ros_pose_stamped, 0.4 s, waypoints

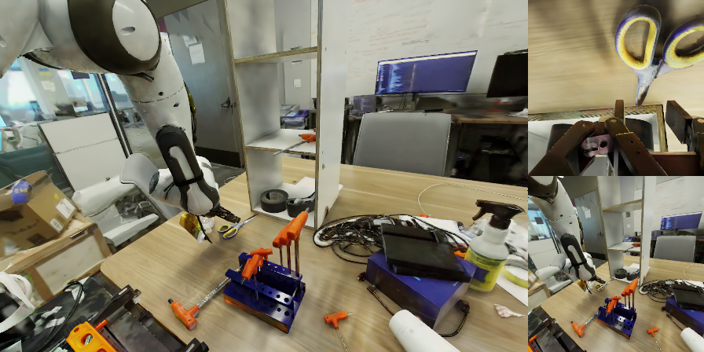R 621 183 63, 66 -14 -74, 20 98 -2, 40. Camera 134 -344 553, 73 54 -42, 56 -82 -8
pose: {position: {x: 0.6215, y: 0.1827, z: 0.0629}, orientation: {x: 0.089, y: 0.927, z: -0.043, w: 0.361}}
gripper: {position: 0.0396}

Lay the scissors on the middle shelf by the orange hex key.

pose: {position: {x: 0.6484, y: 0.1858, z: 0.0263}, orientation: {x: 0.084, y: 0.929, z: -0.035, w: 0.358}}
gripper: {position: 0.0404}
